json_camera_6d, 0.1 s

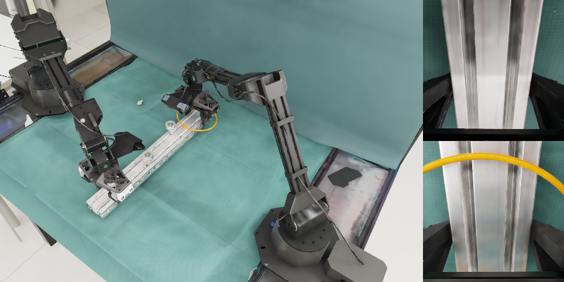R -49 -73 1163, -1 69 72, -81 -43 40, 60. L -275 147 948, -3 68 73, 82 44 -38, 60. Camera 815, 1 -69 -73
{"right": {"position": [-0.049, -0.073, 1.163], "rotation": [-0.587, 0.582, -0.563, -0.810, -0.431, 0.398], "gripper": 0.060}, "left": {"position": [-0.275, 0.147, 0.948], "rotation": [0.577, -0.588, 0.566, 0.816, 0.438, -0.377], "gripper": 0.060}}

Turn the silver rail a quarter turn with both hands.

{"right": {"position": [-0.054, -0.072, 1.158], "rotation": [-0.560, 0.597, -0.574, -0.829, -0.413, 0.378], "gripper": 0.019}, "left": {"position": [-0.273, 0.145, 0.949], "rotation": [0.556, -0.599, 0.576, 0.831, 0.423, -0.362], "gripper": 0.019}}
